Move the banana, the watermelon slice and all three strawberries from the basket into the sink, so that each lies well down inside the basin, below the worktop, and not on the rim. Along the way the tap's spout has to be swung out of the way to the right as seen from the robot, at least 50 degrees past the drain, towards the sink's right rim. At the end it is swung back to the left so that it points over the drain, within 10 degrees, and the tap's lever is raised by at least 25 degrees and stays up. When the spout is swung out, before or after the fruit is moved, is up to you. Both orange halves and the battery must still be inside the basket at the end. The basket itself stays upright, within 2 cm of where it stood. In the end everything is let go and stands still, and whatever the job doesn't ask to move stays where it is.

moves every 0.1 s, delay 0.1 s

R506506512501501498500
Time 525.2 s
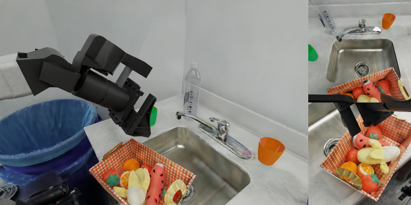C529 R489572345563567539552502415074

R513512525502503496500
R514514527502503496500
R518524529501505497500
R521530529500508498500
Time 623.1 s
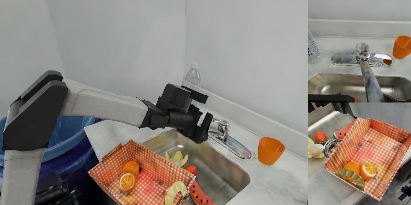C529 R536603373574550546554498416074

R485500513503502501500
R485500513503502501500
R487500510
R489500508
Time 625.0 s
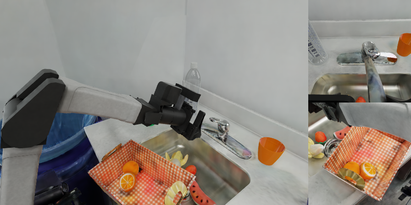C529 R532603377574549545552500414074

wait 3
R506489494
R513476490
R524471494
R536467498
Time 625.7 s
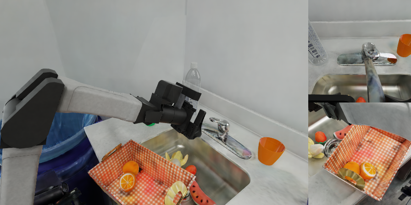C529 R533600377574549546552501415074

R540483505498499500494
R536513509496499504494
R522542507492498509488
R515556505491498512489
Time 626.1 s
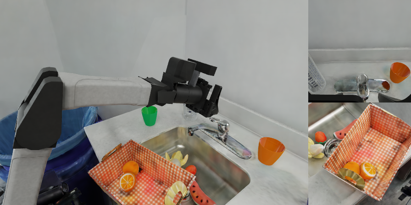C529 R547583381579538548552501414062

R513550503492499511494
R516535504494499507505
R514524502496500505500
R513522501496500504500
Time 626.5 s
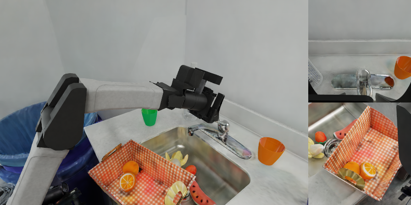C529 R550590383576544547553501415055

R511524500496500504500
R512529500496500505500
R511532500495500506500
R511533500495500506500
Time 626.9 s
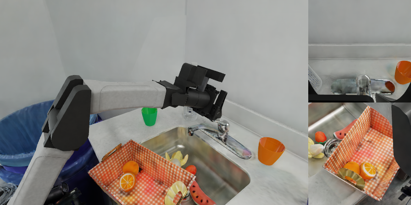C529 R553590385577543548553501415055

R510531499495500506500
R508529497495500506500
R506527496496500505500
R504527495496500505500
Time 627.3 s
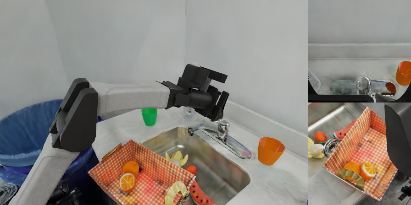C529 R554591386576544548553501415055

R504527495496500505500
R504527495496500505500
R504527495496500505500
R503525496496500505500
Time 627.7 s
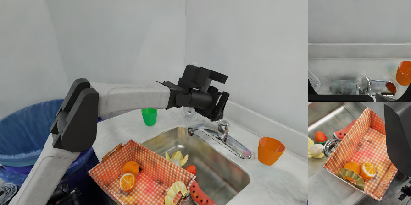C529 R555593385576545547553501415055

R502518497497500504500
R500507499
R500496501
R501491502
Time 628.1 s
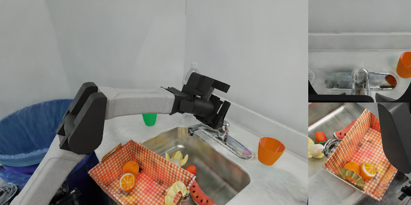C529 R555600384573551545552500415055

R501491502
R500494501
R500496501
R500496501
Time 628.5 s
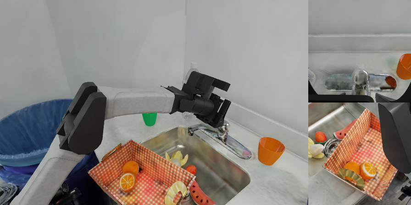C529 R555598384574550546553500415055

R500496501
R500496501
R500496501
R500496501
R500496501
R500497501
R500496500
R500497500
R500497500
R500497500
R500498500
R499498500500500499495
R499498500500500500495
R499499499500500500491
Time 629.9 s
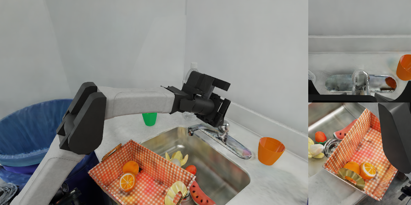C529 R555598385574549546553500415050

R499499498500500500491
R499500499500500500491
R498499500500500500491
R499499500500500500491
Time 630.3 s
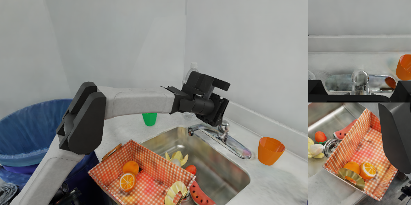C529 R555598384574549546552500415033

R499499500500500500491
R500499500500500500495
R500499500500500500495
R504495500504500500495
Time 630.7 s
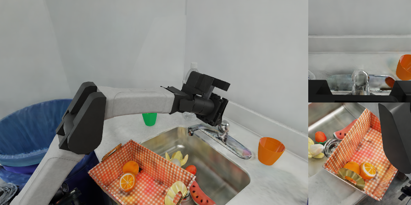C529 R555598384574549546552500415032

R508492500508500500505
R513490501511501501500
R517488502515501501500
R521486502517503500500
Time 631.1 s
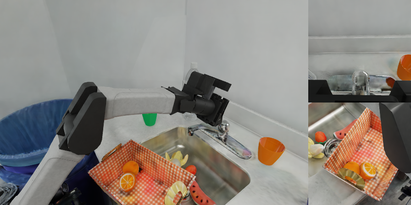C529 R556598384573548548553504415032

R524485502518504500500
R522487502515504499500
R522489502514505500500
R521490502513505499500
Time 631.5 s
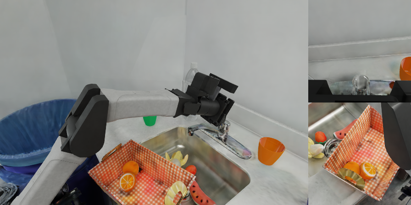C529 R559596384574544551552513415032

R522491502513505499500
R522492502513506499500
R523493502513506499500
R523493502513507499500
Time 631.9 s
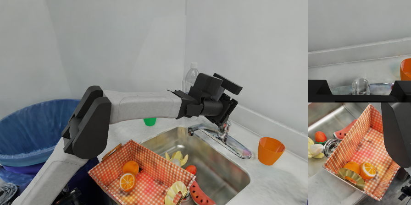C529 R561595385575541552550518415032

R520494502511506499500
R517496501509505499500
R515496502508504499500
R514496502507504499500
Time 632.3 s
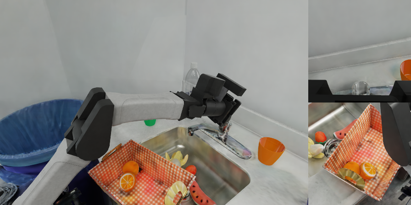C529 R563594385576539553548522415032

R514497501507504499500
R514497501507504499500
R511497501505503498500
R508498501503502498500
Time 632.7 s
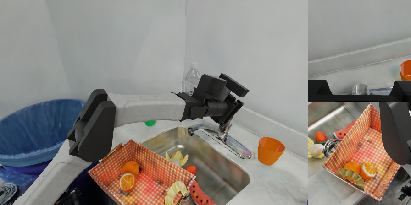C529 R565594385577537552545526415032

R505499501
R503499501
hold
hold
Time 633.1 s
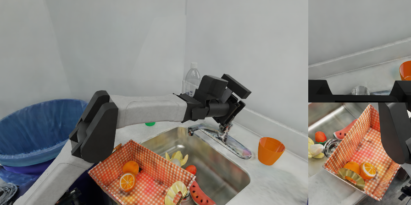C529 R566593385578535552544528415032

hold
R500500501499499498521
R500500501499499499521
R499501500498499500515
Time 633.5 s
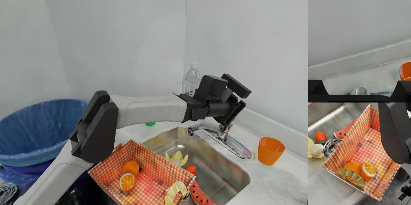C529 R568591385580531552545528415056

R496510499497499503500
R494518498496499506500
R494520498496499506500
R494520498497499506500
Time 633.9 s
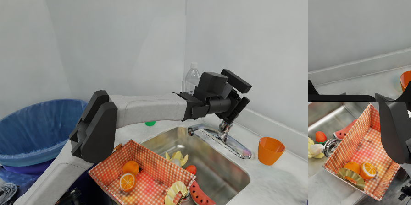C529 R568588385580529552546526415053

R485513492496499506521
R476507486495499505521
R467493480492499503510
R464463478492498497500
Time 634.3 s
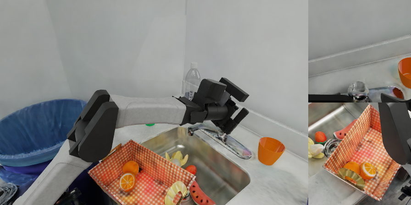C529 R562601382575542550544524413074

R474443484495498492500
R474435484495498491500
R470444483492498494500
R462462478488498499500
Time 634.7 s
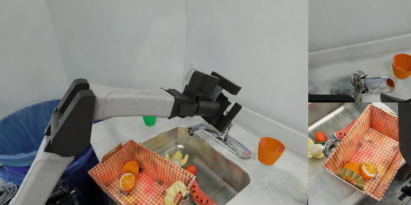C529 R554587377576541550548517414074

R469478483490498501500
R466484484489498504500
R462485483488498506500
R455483480486498508500
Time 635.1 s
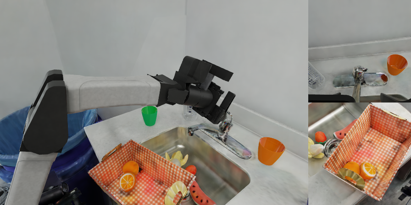C529 R546583373573549547550509414074

R462480484489499506500
R461476483490499506500
R461475482490499507500
R460474481490499508500
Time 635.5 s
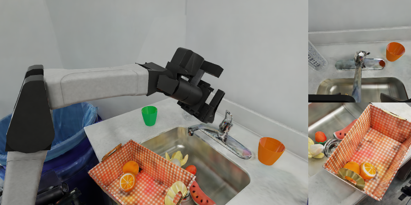C529 R535582369567561543551504414074

R465472483492499505500
R467472485494500504500
R470475486495500504500
R474477488496501503500
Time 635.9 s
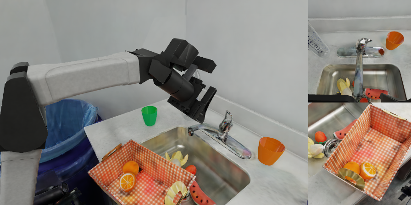C529 R527579365560570538552502415074

R478478490497501502500
R480478491498501501500
R483477492499501500500
R484475493499501499500
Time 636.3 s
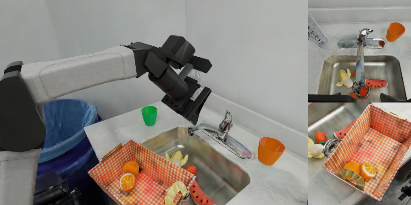C529 R522579363556575535552501415074

R485474494500501499500
R486474495500501498500
R488475495
R491477496
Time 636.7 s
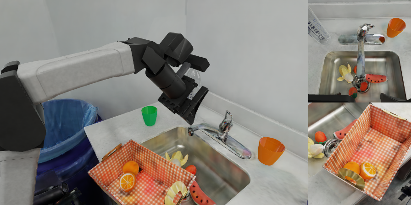C529 R519578362553578533553500415074

R493477497502501497500
R495477498502501496500
R496477498502501496500
R497479499502501495500
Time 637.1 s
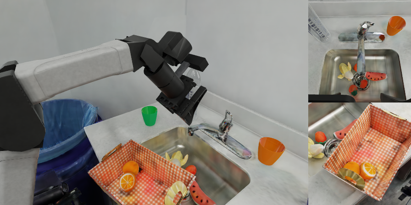C529 R518577362553578533553500415074

R497481499502501496500
R498485499502500497500
R499492499
hold
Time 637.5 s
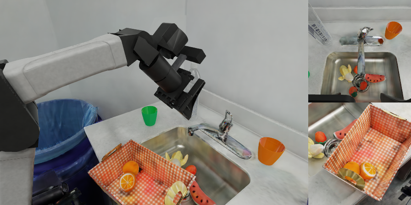C529 R517571362557575534552499415074

R501505500
R501506500
R501506500
R501506500
R500505501
R500505501
R500505501
R500505501
R500505501
R500505500
R501505500
R501505500
R500505500
R500504500
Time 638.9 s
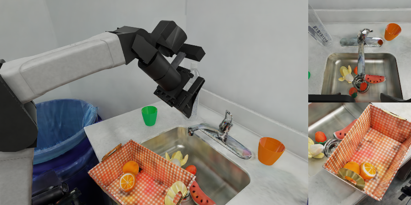C529 R517571362557575534552499415074

R500503500
R500502500
hold
hold
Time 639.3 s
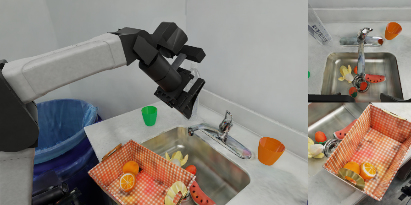C529 R517572362556576534552500415074

hold
hold
hold
hold
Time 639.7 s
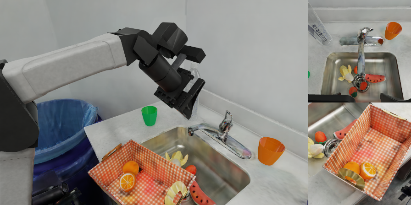C529 R517572362556576534552500415074

hold
hold
hold
hold
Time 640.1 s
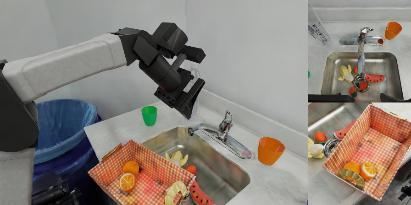C529 R517572362556576534552500415074

hold
hold
hold
hold
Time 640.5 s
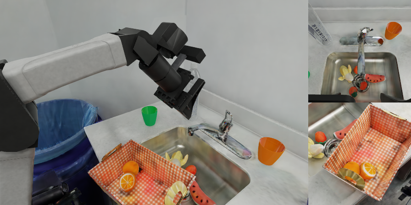C529 R517572362556576534552500415074

done
